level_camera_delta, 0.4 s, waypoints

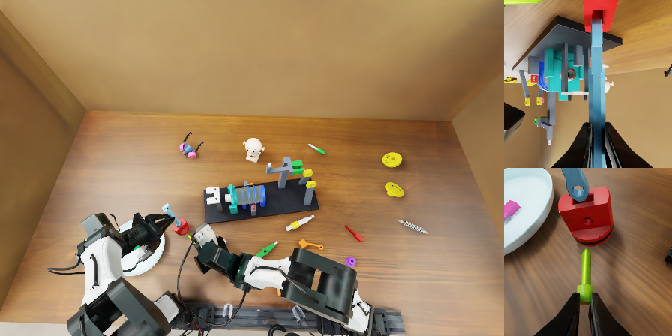R -175 860 191, -67 59 45, 69 26 68, 11. L -248 759 247, 60 51 62, -72 -1 70, 11. Camera 895, 0 87 49, 100 0 0

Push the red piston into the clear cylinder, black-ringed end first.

R500500500500500500489 L499498502501500501489
